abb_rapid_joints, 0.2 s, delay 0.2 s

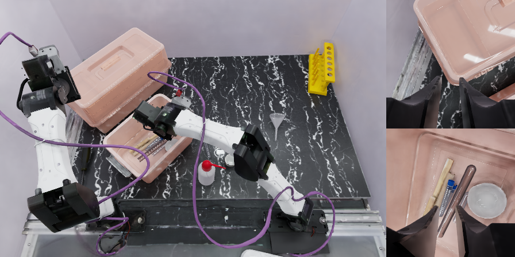R joints 62 135 126 -60 32 88, 305 149 114, 61 3 -79, -41 -85 -35, 22. L joints 20 74 83 -45 1 -1, 336 427 297, 76 27 -59, 35 -94 1, 26. Camera -176 11 941, 50 3 -86, 1 -100 -3
T_ROB_R: MoveAbsJ [62.3,134.5,126.4,-60.2,31.5,87.9], vmax, fine, tool0;
T_ROB_R: g_MoveTo 22.5;
T_ROB_L: MoveAbsJ [20.3,74.1,82.5,-44.9,0.5,-0.7], vmax, fine, tool0;
T_ROB_L: g_MoveTo 25.7;

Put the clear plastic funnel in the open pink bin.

T_ROB_R: MoveAbsJ [55.3,122.5,125.9,-67.2,25.3,76.3], vmax, fine, tool0;
T_ROB_R: g_MoveTo 23.1;
